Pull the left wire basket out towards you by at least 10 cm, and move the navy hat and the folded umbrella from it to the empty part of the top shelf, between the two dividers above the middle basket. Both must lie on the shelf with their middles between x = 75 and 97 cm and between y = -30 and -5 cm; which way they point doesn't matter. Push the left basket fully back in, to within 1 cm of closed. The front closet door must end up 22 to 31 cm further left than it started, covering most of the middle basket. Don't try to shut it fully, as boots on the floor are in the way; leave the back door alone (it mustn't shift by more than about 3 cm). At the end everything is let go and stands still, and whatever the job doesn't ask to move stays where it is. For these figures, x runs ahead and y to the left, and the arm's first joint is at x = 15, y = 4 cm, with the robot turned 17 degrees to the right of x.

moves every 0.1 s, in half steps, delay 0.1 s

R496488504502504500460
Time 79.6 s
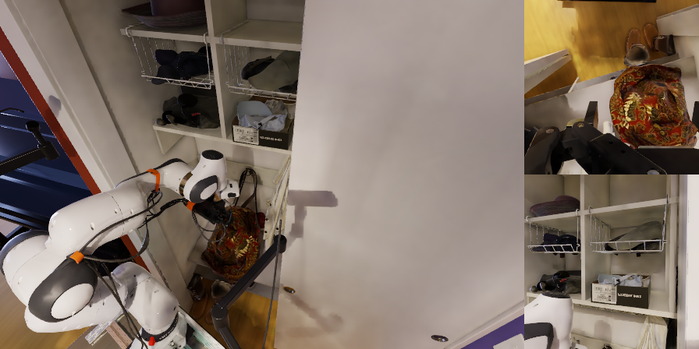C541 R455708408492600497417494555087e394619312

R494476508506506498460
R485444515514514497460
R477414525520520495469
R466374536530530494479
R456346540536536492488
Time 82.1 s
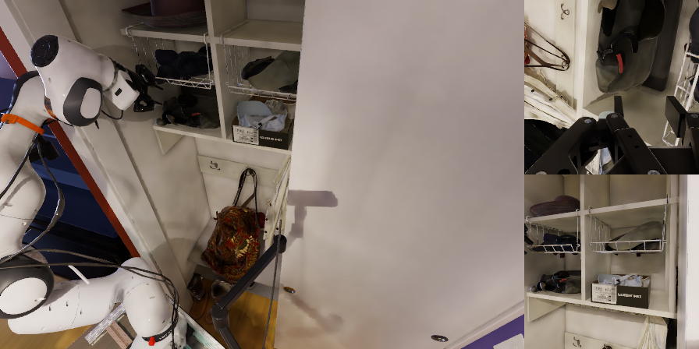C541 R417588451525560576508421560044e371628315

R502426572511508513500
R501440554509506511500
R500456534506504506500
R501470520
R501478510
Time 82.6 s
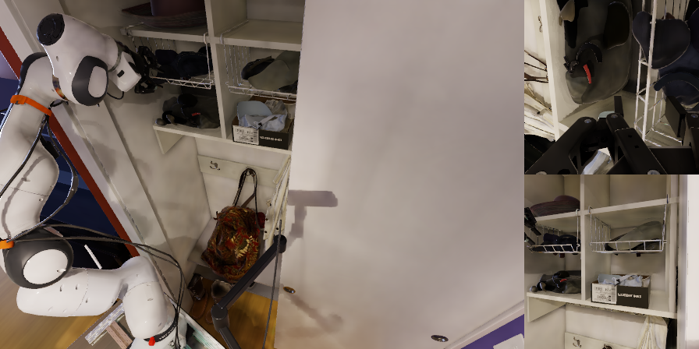C541 R417579462524557578516418555044e376623326

R502484504
R502488504
R502490502
R504494502
R504496502
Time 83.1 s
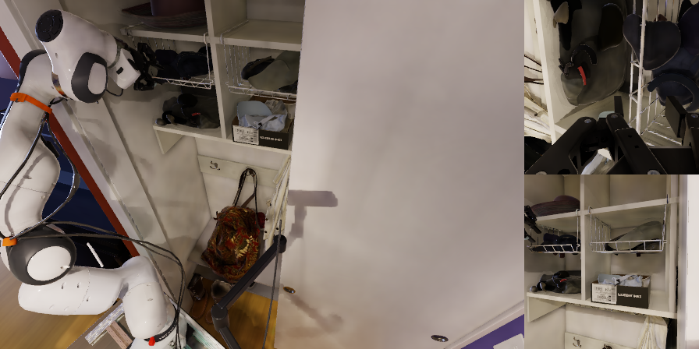C541 R416577462524557579516418554044e377622327

hold
hold
hold
hold
hold
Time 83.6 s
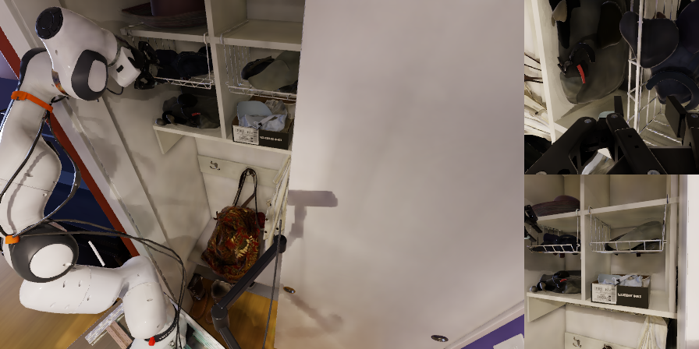C541 R417576463524557578517418555044e378622328

hold
R502508506
R503512514
R510526535
R519536551
R524544565
R528546574
R525540561
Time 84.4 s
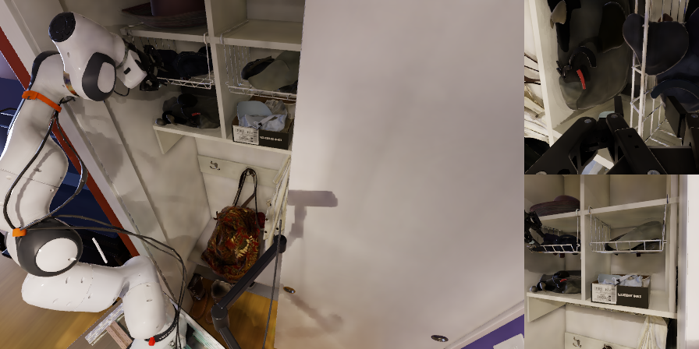C541 R418581469524559577517419556044e379621331

R519530549
R512516529
R507506514506502498500
R504502506506502498460
R502502504504502498460
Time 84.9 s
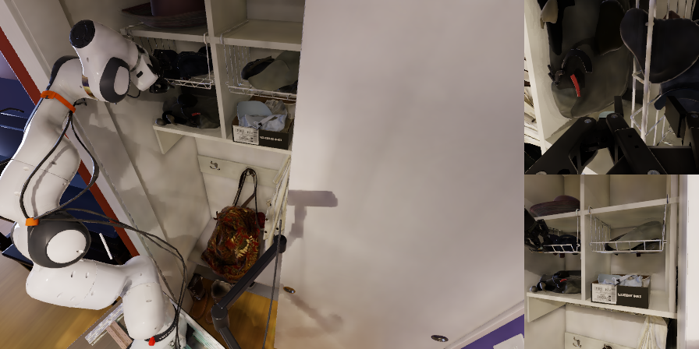C541 R421585476523559578517419556043e381620334

R502504502504502498460
R502504502504500496469
R502504502504500498478
R500504500502500498488
R502498504504500498494
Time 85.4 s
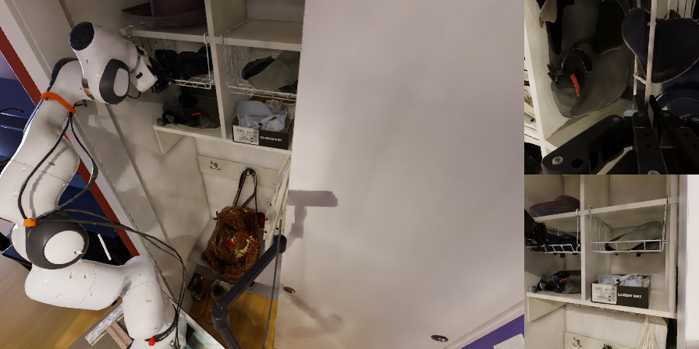C541 R421586476524558578517418555007e380621333

R502498504502498500494
R502498504502498500494
hold
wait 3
R498498494
R497498486
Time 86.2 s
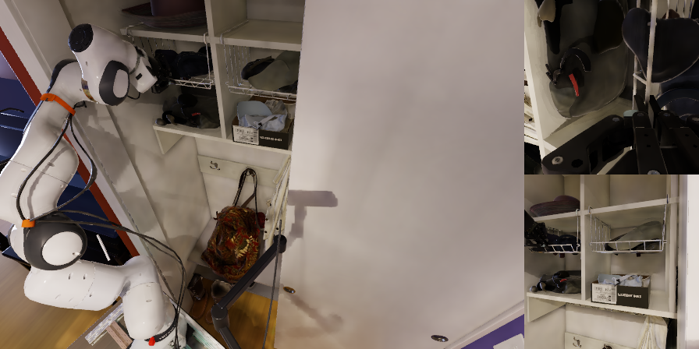C541 R421586476525557578517418555007e379621332

R490498463
R483498441
R473500410
R466500388
R461500374
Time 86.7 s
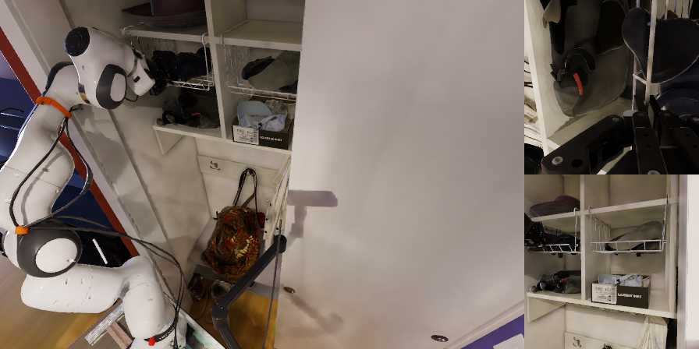C541 R420586473524556579516417554007e378621329

R459500366
R459500364
R459500364
R461500374
R464500384
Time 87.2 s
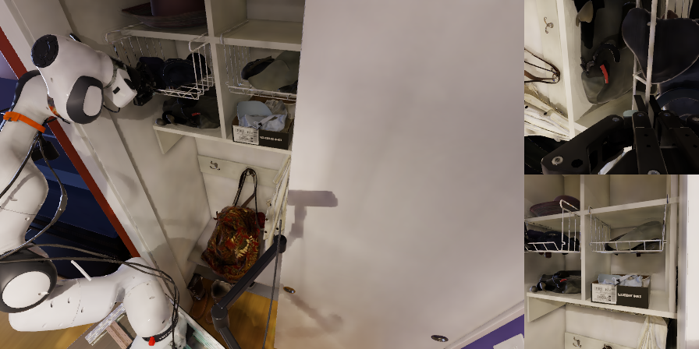C541 R414586455524556579516417554007e371627316

R471500406
R478500427
R485500449
R490500465
R491500473498498502537
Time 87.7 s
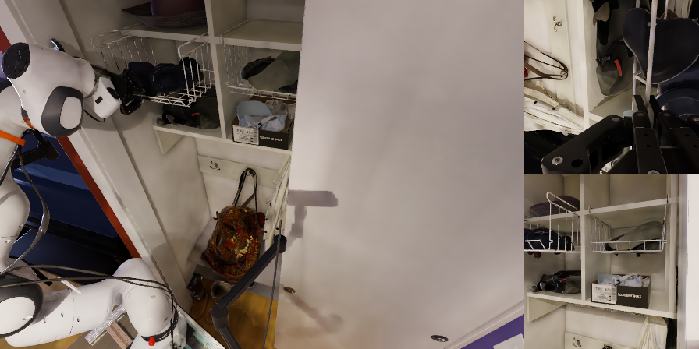C541 R410586441525556579516417553007e366633308

R493500478496498502537
R493500480496498502535
R491504489496498500526
R492504500496498500517
R496504504496500500508
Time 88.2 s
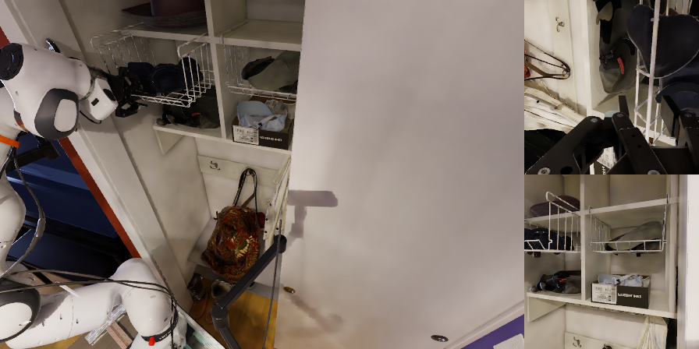C541 R410585437524556579516417553040e365634306

R500502506
R500500508
R500496508
R500496508
R500496506
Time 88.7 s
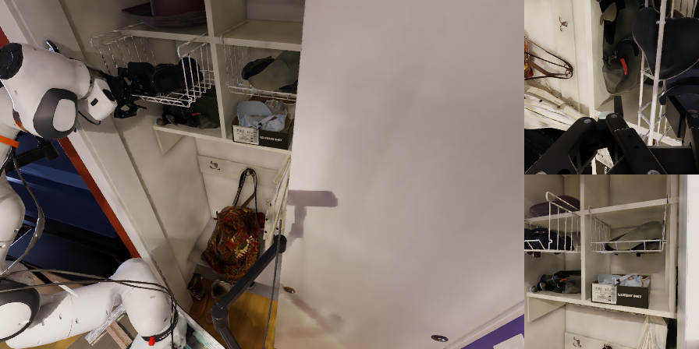C541 R409586437525557578516418555045e365634307

R502496504
hold
hold
hold
hold
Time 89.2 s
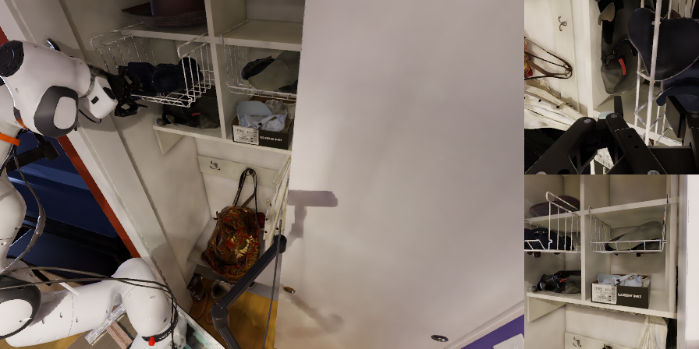C541 R410586438525557578516418555045e365634308

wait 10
R497496490
R495490484
R492476471498494494460
R490464465497488488460
R495454474492470469460
R505448486487456453469
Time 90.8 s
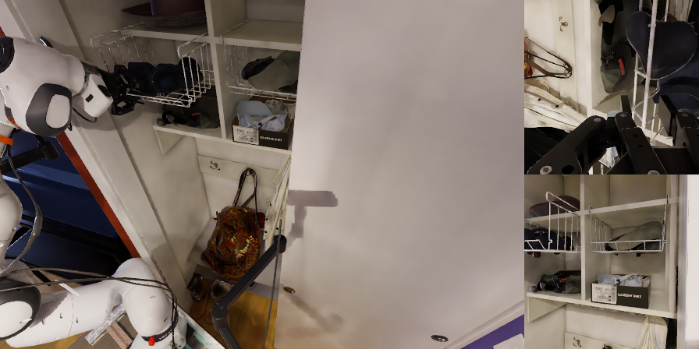C541 R408582435524557579512418556027e366633307

R514446505479442439478
R521444521476434433488
R524450533474430428500
R526456541474428424500
R526472545476426425500
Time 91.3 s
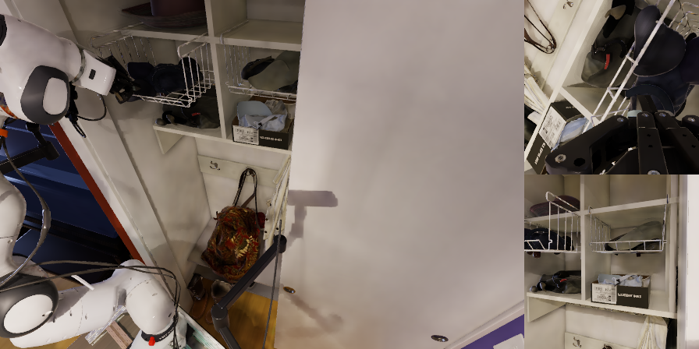C541 R409574434518558580462429560000e377627307

R524484545478424425500
R522496543478422425500
R520502543480422423500
R520504541482424425500
R518504539482428427500
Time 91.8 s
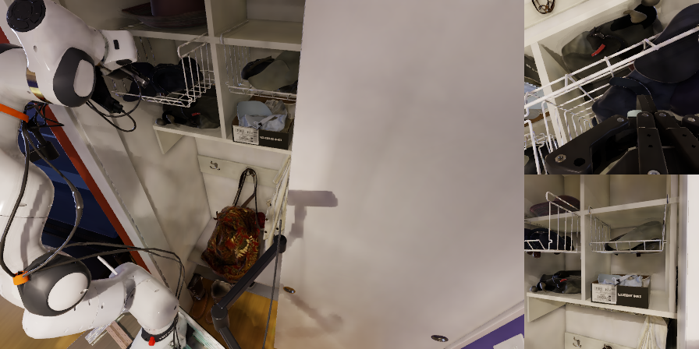C541 R414573441508563578414466537000e390621311

R514502531485442439500
R513500527489454451500
R507496516494472468500
R505494510497484480500
R504492504499490488500
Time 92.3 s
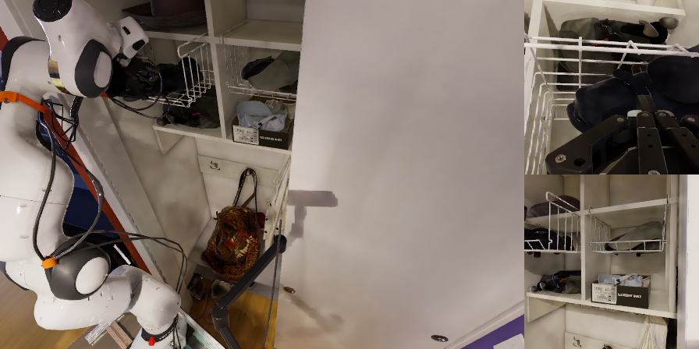C541 R416575446504567574401495510000e397618316

R504492500499494490500
R504494500500496492500
R506494502500496492500
R504496504
R504498504
